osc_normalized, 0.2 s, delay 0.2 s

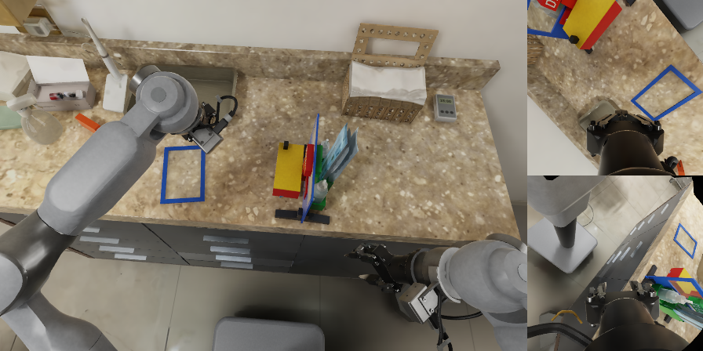R 317 -166 101, 18 38 -91, 67 63 39, 56. L 619 201 144, 43 0 -90, -68 65 -33, 0. Camera 176 24 821, 43 3 -90, 8 -100 0

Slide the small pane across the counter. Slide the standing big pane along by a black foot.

[-0.008, 0.069, -0.058, -0.148, -0.107, 0.125, -0.12, 0.044, 0.113, -0.081, -0.020, 0.094, 0.113, 1.00]
